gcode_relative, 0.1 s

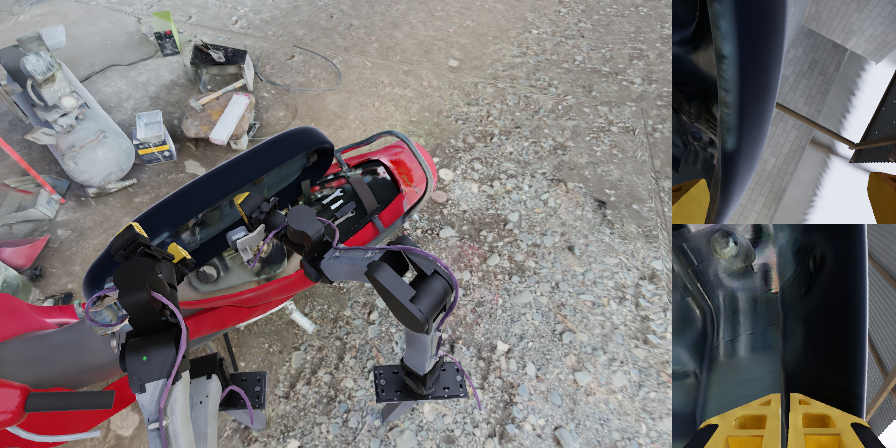R 345 165 855, 57 81 12, -8 -9 99, 0. L 212 299 919, 92 34 -20, 0 50 86, 76. Camera -171 -18 1530, 55 -4 -83, -5 -100 1

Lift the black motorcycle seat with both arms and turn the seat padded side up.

T2 G91 G1 X0.1 Y4.1 Z-8.6 A0.7 B1.7 C1.0 S82.3
